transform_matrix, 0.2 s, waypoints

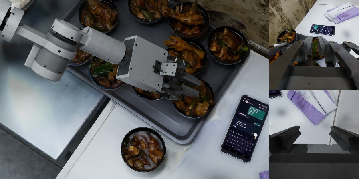R 406 -474 178, 3 1 -100, 0 -100 -1, 74. L 597 -87 122, 34 -66 -66, -92 -37 -11, 13. Camera 236 -162 1043, 29 19 -94, 55 -84 0
right matrix: 1.000 0.004 0.029 0.406 0.003 -1.000 0.012 -0.474 0.029 -0.012 -1.000 0.178; gripper: 0.074
left matrix: 0.174 -0.923 0.343 0.597 -0.650 -0.369 -0.664 -0.087 0.740 -0.107 -0.664 0.122; gripper: 0.013

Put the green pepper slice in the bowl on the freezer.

right matrix: 1.000 0.004 0.028 0.405 0.003 -1.000 0.011 -0.474 0.028 -0.011 -1.000 0.178
left matrix: 0.181 -0.920 0.348 0.584 -0.651 -0.377 -0.659 -0.085 0.737 -0.107 -0.667 0.121; gripper: 0.011
